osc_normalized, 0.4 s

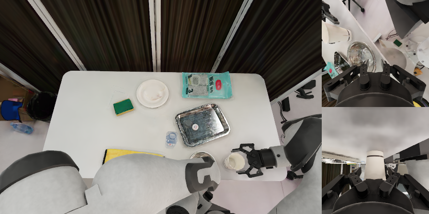R 274 -350 58, -10 93 -34, -99 -10 0, 85. L 212 -158 39, 35 -31 -88, -66 59 -47, 42. Camera 189 -5 896, 39 0 -92, 1 -100 1

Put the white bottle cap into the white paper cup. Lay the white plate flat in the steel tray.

[-0.002, 0.000, -0.002, -0.001, 0.005, 0.002, -1.00, -0.002, 0.000, 0.000, 0.000, 0.000, 0.000, 0.02]
